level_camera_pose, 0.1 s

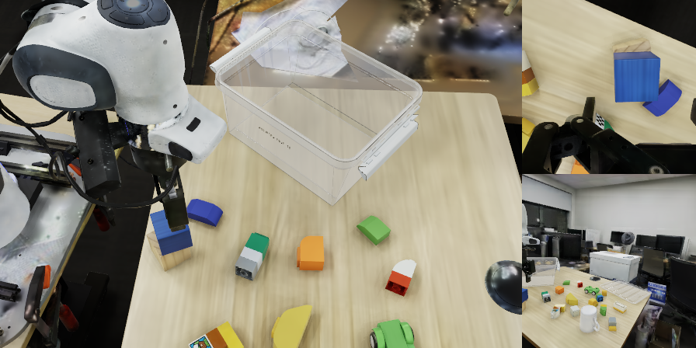R -134 669 455, -2 100 -2, -31 1 95, 88. Camera 817, 0 79 61, 100 0 0
R467667364498600498469501595088

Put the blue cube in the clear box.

R464671365500600500467500594088
